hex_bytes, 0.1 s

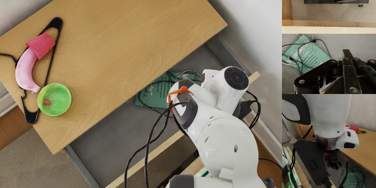R 178 1287 186, -19 97 -15, -74 -24 -63, 0. Camera 1398, 0 98 20, 100 0 0

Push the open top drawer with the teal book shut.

86D7DC8997EA80280DFFF
